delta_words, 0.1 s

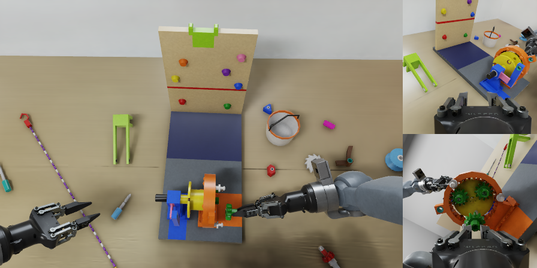R 85 832 195, -98 12 -17, 1 86 52, 16. L -246 744 181, 68 56 48, 67 -20 -72, 36. Camera 913, 0 90 45, 100 0 0

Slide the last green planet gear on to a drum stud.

R down 5 away 4 tipaway 1 close 16 L right 0 tipaway 0 close 1
